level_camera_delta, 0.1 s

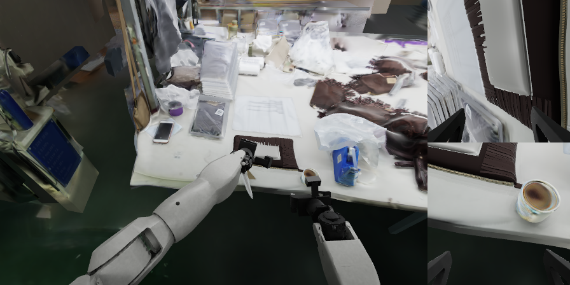R 338 726 376, 5 60 80, 99 -12 3, 89. L 147 707 574, 30 61 73, -23 79 -57, 62. Base. Camera 804, 0 75 66, 100 0 0

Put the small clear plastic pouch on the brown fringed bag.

R500500500500500500500 L498473488499500500528 B500500500
